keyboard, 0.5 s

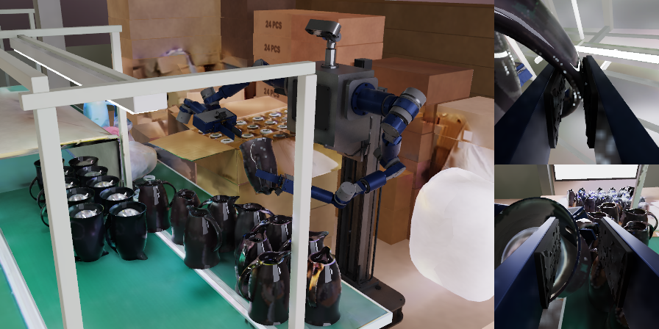R -44 549 1833, 64 24 -73, -76 5 -65, 26. L 44 647 1683, -94 -31 12, -4 -24 -97, 11. Camera 946, 0 34 94, 100 0 0

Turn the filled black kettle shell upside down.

R> d21 f27 s23 k2 e2 j1 x5 L> x11
